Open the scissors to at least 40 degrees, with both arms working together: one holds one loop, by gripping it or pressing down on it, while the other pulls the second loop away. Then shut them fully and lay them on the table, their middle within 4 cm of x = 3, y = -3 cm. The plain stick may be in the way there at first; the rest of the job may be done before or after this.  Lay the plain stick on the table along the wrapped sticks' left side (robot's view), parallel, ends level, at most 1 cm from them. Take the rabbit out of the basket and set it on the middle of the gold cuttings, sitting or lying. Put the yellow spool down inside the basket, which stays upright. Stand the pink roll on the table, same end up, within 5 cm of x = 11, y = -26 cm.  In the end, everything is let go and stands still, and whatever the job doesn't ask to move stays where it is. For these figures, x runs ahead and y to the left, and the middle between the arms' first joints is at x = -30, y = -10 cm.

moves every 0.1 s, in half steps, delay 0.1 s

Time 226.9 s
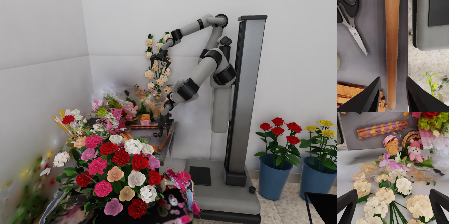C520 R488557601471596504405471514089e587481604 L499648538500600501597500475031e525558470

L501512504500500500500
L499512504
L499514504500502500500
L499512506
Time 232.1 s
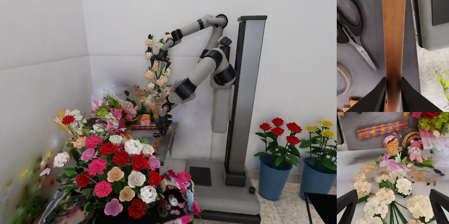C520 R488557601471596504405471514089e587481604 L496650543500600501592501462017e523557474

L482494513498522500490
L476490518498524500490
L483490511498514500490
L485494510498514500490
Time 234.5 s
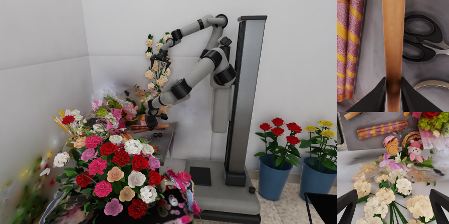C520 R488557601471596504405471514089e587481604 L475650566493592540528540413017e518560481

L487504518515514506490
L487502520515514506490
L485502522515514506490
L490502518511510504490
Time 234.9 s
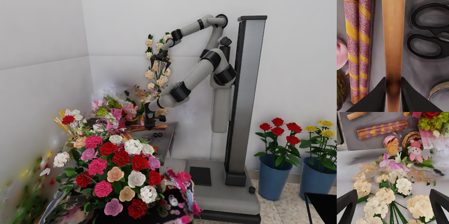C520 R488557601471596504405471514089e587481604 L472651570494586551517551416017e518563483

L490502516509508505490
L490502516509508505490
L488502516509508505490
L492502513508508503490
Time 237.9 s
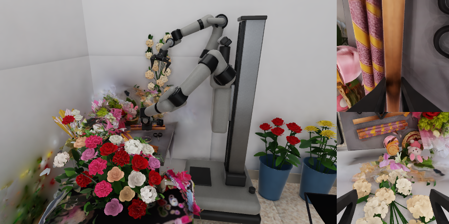C520 R488557601471596504405471514089e587481604 L468655579497577564502564423017e516572493

L501506510
L501506508
L501506510
L501506508
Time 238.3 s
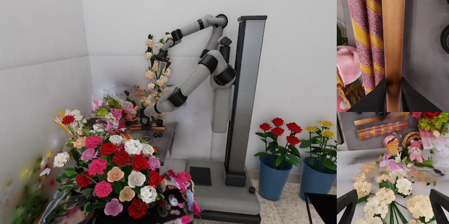C520 R488557601471596504405471514089e587481604 L468656580498577564501564423017e515573495

L501508508
L501508508
L501508508
L503508510
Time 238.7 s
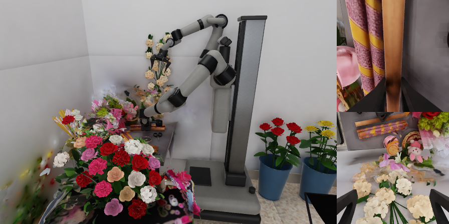C520 R488557601471596504405471514089e587481604 L467657582498577564501564423017e515574497

L503506506
L503504504
hold
hold
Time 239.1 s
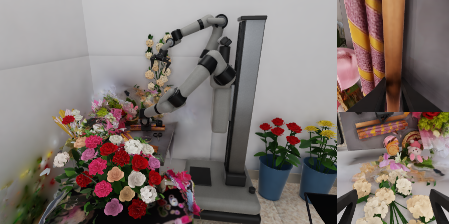C520 R488557601471596504405471514089e587481604 L467658583498577564501564423017e515575499

hold
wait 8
L500500500500502500514
L500500500500502500506
hold
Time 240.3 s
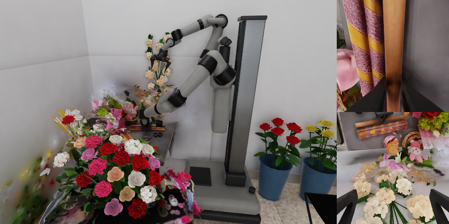C520 R488557601471596504405471514089e587481604 L468658583499576565501565424022e515575499

L499502496
L499502496
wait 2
L501490492
L500480486
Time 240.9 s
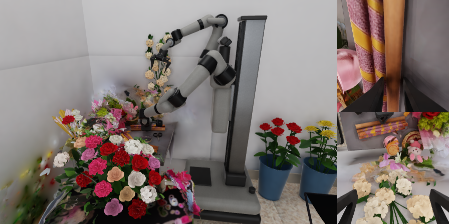C520 R488557601471596504405471514089e587481604 L468658583499576565501565424023e515575499

L501478478
L495476479
L503480479499492494500
L509480478501484490500
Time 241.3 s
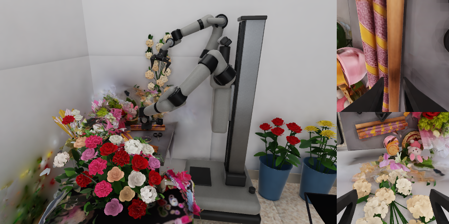C520 R488557601471596504405471514089e587481604 L468654581500576565501565424023e515572495

L513482476500482488500
L507490477499486490500
L509492478500482486500
L518490483501474480500
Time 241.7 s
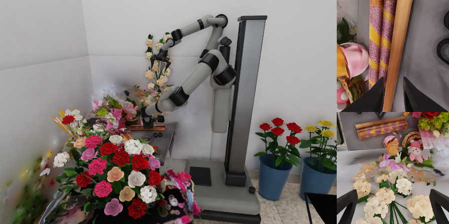C520 R488557601471596504405471514089e587481604 L471650577499575566516565426023e517570488

L516496485500482484500
L513498482500482484500
L517494481503474479500
L516498485502482484500
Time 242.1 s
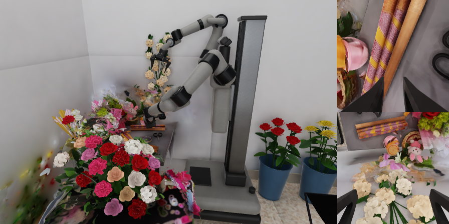C520 R488557601471596504405471514089e587481604 L474648576499574567535563431023e519568482

L516500484500480484500
L520498483501472478500
L529502479502470473500
L525504478502470473500
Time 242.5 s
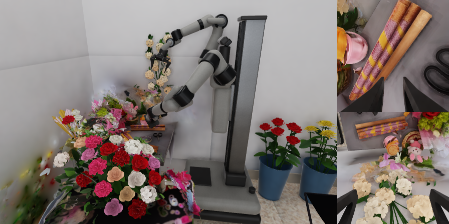C520 R488557601471596504405471514089e587481604 L477646573497573568554559440023e522567477

L527506478502470471500
L527508480502470471500
L527510480502470473500
L526512482502470473500
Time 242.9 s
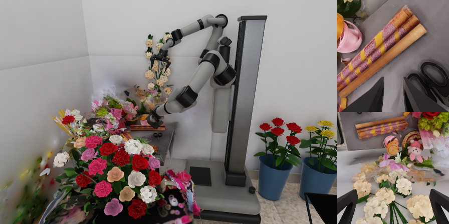C520 R488557601471596504405471514089e587481604 L482646570497572569576547455023e525566472

L522512483502470475500
L520512485503472477500
L517510489502480484500
L515512490502482484500
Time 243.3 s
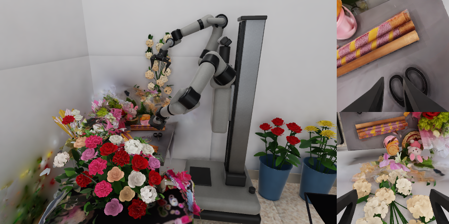C520 R488557601471596504405471514089e587481604 L486648568495571570589534471023e527567469

L515510490502480484500
L514510488502480484500
L507506493501488490500
L507508491501488490500
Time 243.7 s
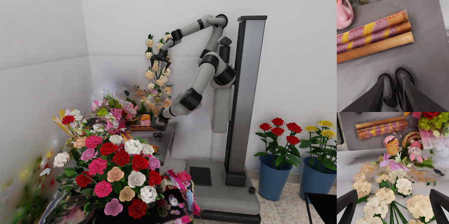C520 R488557601471596504405471514089e587481604 L489650566495571570595525482023e529568467

L509506493502484490500
L509506491502484488500
L507508491500486488500
L501504492501488492500
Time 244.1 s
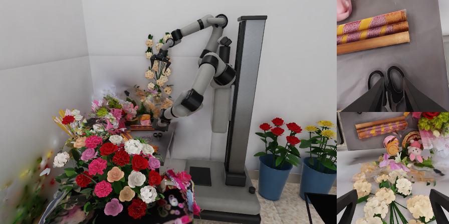C520 R488557601471596504405471514089e587481604 L491651565494571570598517491023e530569466

L505504495501488494500
L505504493501488492500
L507506493501488490500
L505506491501486490500
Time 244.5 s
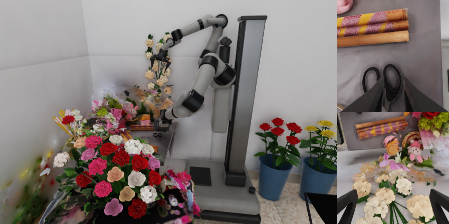C520 R488557601471596504405471514089e587481604 L492652565493570571599512498023e531570465

L505504493501486490500
L505504493501490492500
L503504493501490494500
L505506491501488492500
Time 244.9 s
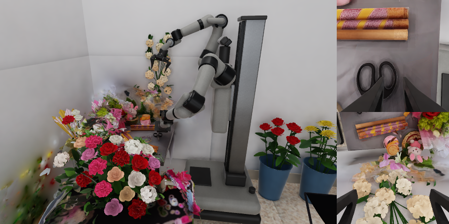C520 R488557601471596504405471514089e587481604 L494652564493570571600506505023e532570465

L507506491501486490500
L503504493499490492500
L499502496499494496500
hold
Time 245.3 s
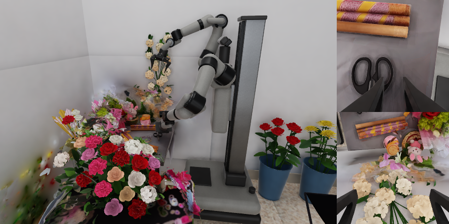C520 R488557601471596504405471514089e587481604 L495653563492571570599500511023e533571464

hold
hold
L499502506
L498508510
L498510514
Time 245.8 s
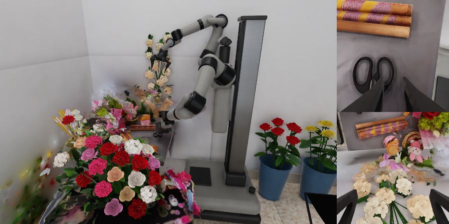C520 R488557601471596504405471514089e587481604 L494654563491570570599500512023e533571464

L498508516
L498508512
L497506508
L497508507
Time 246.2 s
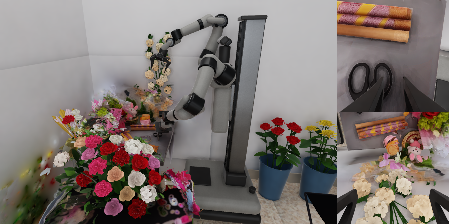C520 R488557601471596504405471514089e587481604 L495655566492570571599499513023e532573466

L497510507498498502500
L497510507
L499510508
L497510507
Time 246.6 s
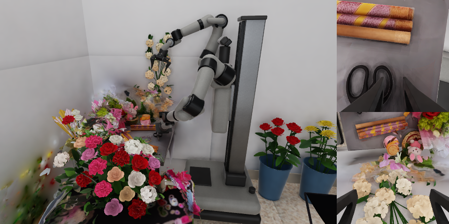C520 R488557601471596504405471514089e587481604 L494656567491570570599500514023e532575467

L497510507
L497508505
L498510502
L498510502
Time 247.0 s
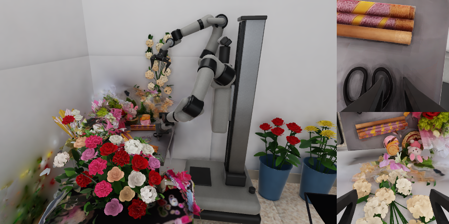C520 R488557601471596504405471514089e587481604 L494658568491570570599500514023e531576468

L498510502
L498510502
L498508502
L500508502500500500487
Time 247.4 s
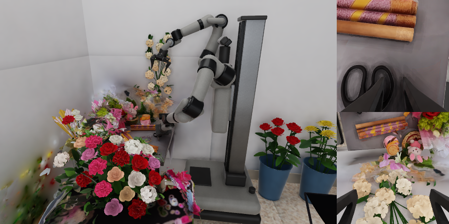C520 R488557601471596504405471514089e587481604 L494660568490571570599500514023e532577468

L502506500500500500487
L504506499500500500494
L506506499
L506506501
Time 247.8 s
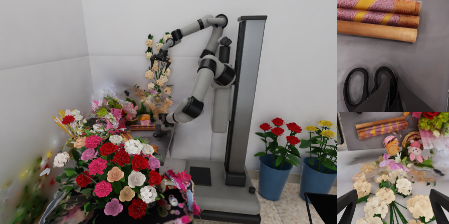C520 R488557601471596504405471514089e587481604 L493659568489571570599501514009e531578469

L504506499
L506504499500500498491
L504504499500500498491
L504504499500500498495
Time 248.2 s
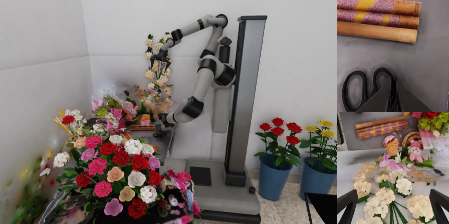C520 R488557601471596504405471514089e587481604 L493659568489570570599501514006e532578469

L504504499500500500495
L504504499500500500495
L504504499
L504504497
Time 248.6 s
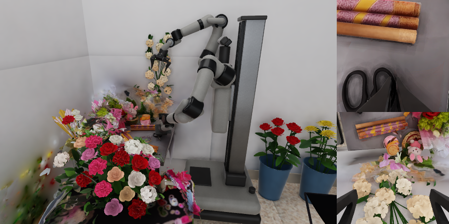C520 R488557601471596504405471514089e587481604 L493659568489570571599501514006e532578468

L504504499
L504504499
L502502500
L504502499
L504504499
L502502500
L502502500
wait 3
L502502498
L502490498
L502478498
L500470498
L488460498501500504495
L480462499501500508495
L480464499499500510495
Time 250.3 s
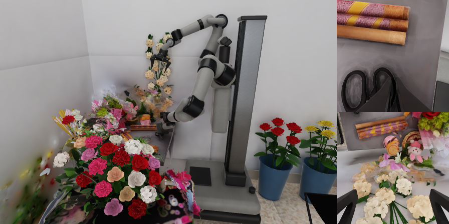C520 R488557601471596504405471514089e587481604 L496657568491570570599499513006e532576467

L484462500500500512495
L482454501500500514495
L480454499500500516495
L480456499500500516495
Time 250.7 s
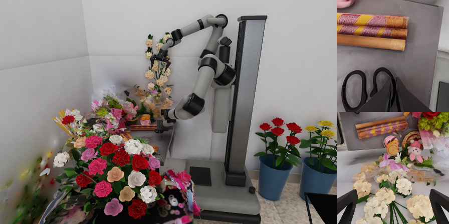C520 R488557601471596504405471514089e587481604 L496651568488570570599505513006e532573466

L482456499500500516495
L482462499500500514495
L482464499498500516495
L482460499499500518495
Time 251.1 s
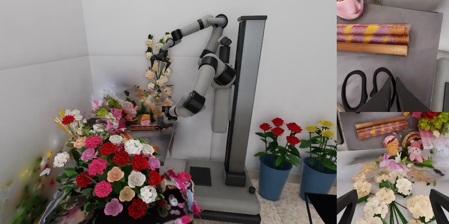C520 R488557601471596504405471514089e587481604 L495646568483569570598513512006e532570464

L482454501501502520495
L478454499501502522495
L480456499501502520495
L482454503501502518495
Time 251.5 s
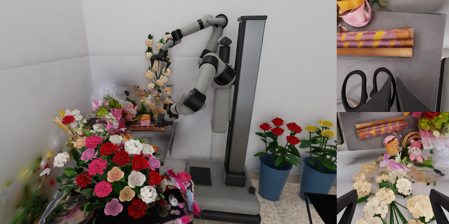C520 R488557601471596504405471514089e587481604 L494641568476567570597523510006e532567463

L482452503501500520495
L482452503501500522495
L484456498499502520495
L482456499499502520495
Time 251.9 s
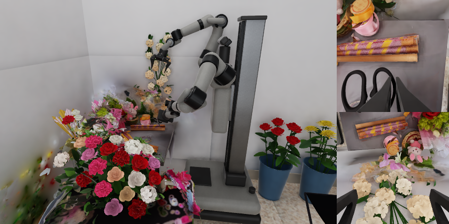C520 R488557601471596504405471514089e587481604 L493635569470564571594534509006e533565462

L480454499499500520495
L484454500501500520495
L484454500501502522495e507490491
L484454500499502522495e507490491
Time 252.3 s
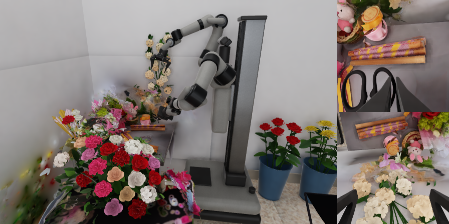C520 R488557601471596504405471514089e587481604 L492629569464560571589545507006e533562461

L484456500501500518495
L484456500501500518495
L482454499501500520495
L484452500501502522495
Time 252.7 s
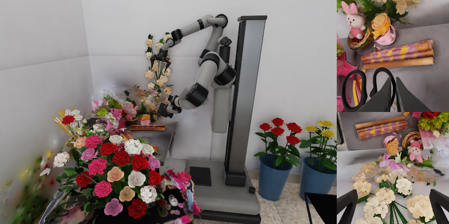C520 R488557601471596504405471514089e587481604 L491623569458556571584554506006e534561460

L484452500499502522495
L486454500501502520495
L484452502501502520495
L486452500501500520495
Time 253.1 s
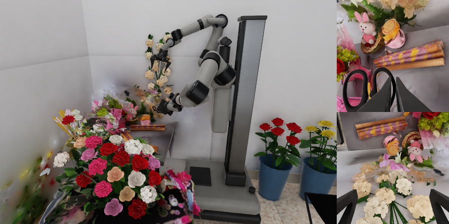C520 R488557601471596504405471514089e587481604 L490618569453552572577563505005e535558460

L486450504501502522495
L486452502501502522495
L486454500501500520495e507492493
L488452502501500520495e505494493
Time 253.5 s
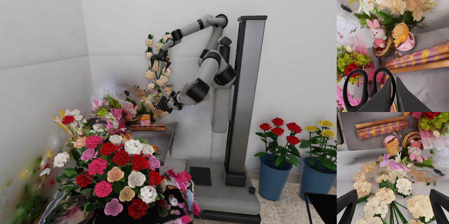C520 R488557601471596504405471514089e587481604 L490611569449546573569572504005e535556459

L486454504501502520495
L486456504499502522495
L486452504499502522495
L489456506501502518495
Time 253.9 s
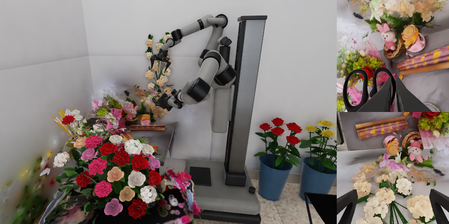C520 R488557601471596504405471514089e587481604 L489606569445540573560580502005e535555459

L487456508501500520495
L489456510501500522495
L490450516504504524495e498504500
L490448518504504526495e498508500
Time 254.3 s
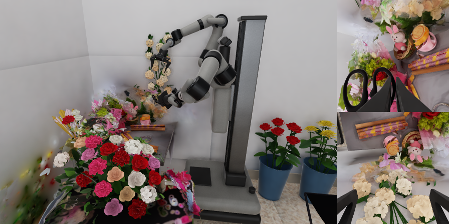C520 R488557601471596504405471514089e587481604 L487601570441534573550586501005e535554459

L491466509502502516495
L494470511500502514495
L492460517501502520495
L491456522502502524495
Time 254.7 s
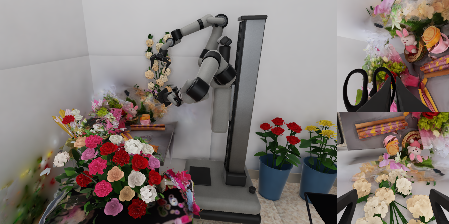C520 R488557601471596504405471514089e587481604 L487596572439527574541591500005e535555460

L489454520502504524495e493512507
L489458520502504524495e495516505
L491464520501502522495
L494462525501502522495
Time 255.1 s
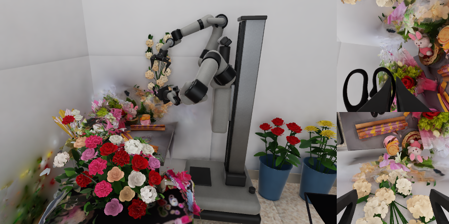C520 R488557601471596504405471514089e587481604 L485591575437517576526597499005e533558461

L491464522501502522495
L489460524502502524495e492518511
L490460526502502524495e492524511
L492468525501502520495
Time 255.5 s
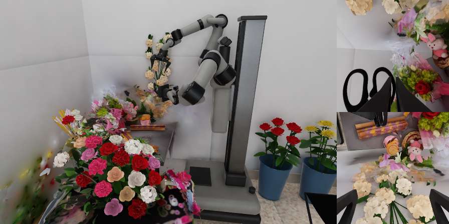C520 R488557601471596504405471514089e587481604 L485586580436509577512599499005e531560464

L491466524501502522495
L489464524502502524495
L492462527502504524495e490520516
L492460527502504524495e492526515
